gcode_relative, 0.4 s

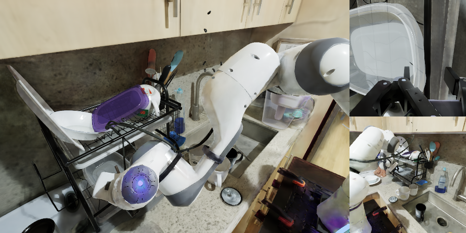R 612 446 84, 59 -11 -80, -79 11 -60, 53. Camera 221 597 638, 57 -64 -52, -75 -66 -1

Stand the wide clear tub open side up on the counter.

G91 G1 X-0.1 Y0.1 Z0.2 A-0.1 B-0.1 C-0.1 S52.4
